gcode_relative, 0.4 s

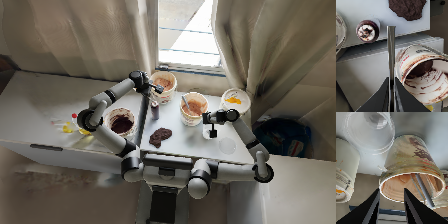R 369 -217 278, 37 2 -93, -16 99 -4, 31. L 442 172 354, -11 -3 -99, -97 21 10, 7. Camera -164 -1 1346, 46 3 -89, 11 -99 2

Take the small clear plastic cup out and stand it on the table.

T1 G91 G1 X-5.5 Y-37.2 Z-39.6 A4.2 B7.7 C-14.0 S29.6
T2 G91 G1 X2.6 Y50.0 Z-24.7 A-2.4 B-2.9 C12.4 S0.0
